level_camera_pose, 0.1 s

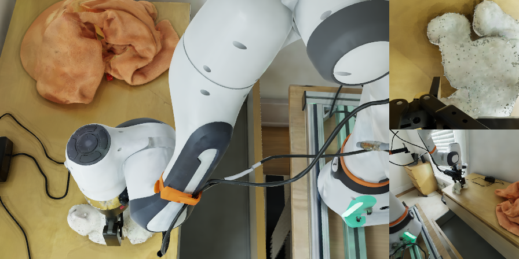R -154 990 325, 2 100 -1, -3 -1 -100, 88. Camera 1033, 0 88 48, 100 0 0
R461748331502600499497499400088

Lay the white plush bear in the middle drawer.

R460749331500600500496500400088
